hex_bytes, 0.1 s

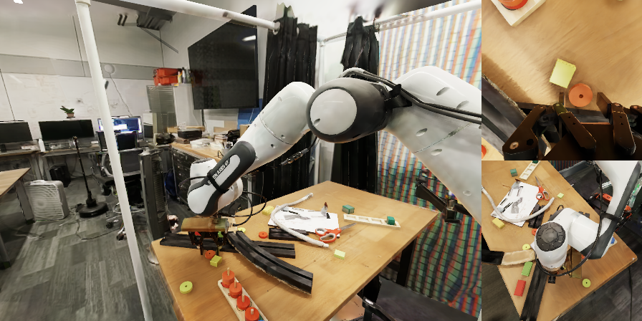R -125 503 657, 0 100 0, -100 0 5, 50. Camera 518, -1 24 97, 100 3 0

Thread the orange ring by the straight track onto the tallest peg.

800800800800800800E02
